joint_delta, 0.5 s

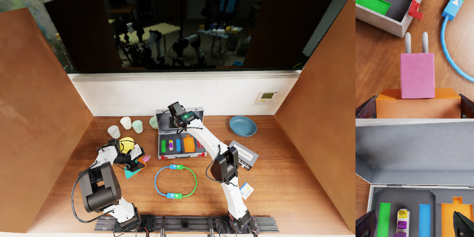R joints 35 125 128 -55 14 25, 486 43 230, 62 15 -77, 11 -99 -10, 65. L joints 23 93 60 -57 39 84, 289 258 101, 23 -60 -77, -88 -47 10, 64. Camera -75 20 878, 68 2 -74, 1 -100 -2

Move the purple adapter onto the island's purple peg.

R546404320479309635501 L542607585427741501458
